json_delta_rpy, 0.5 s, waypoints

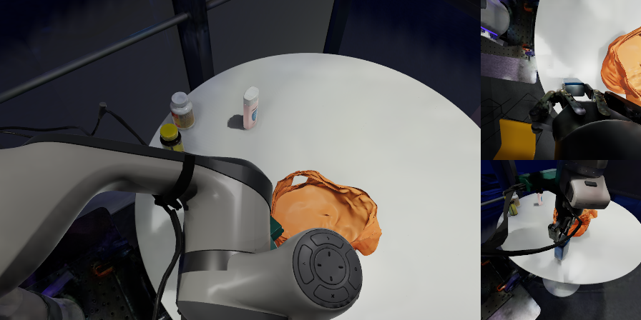R 391 -231 107, -3 14 -99, 99 13 -1, 52. Camera 286 -314 770, 30 44 -85, 83 -55 0

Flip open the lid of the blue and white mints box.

{"arm": {"position": {"x": -3.7, "y": 5.1, "z": -0.4}, "rotation": {"roll": -18.4, "pitch": -3.0, "yaw": -0.3}, "grip": 0.46}}
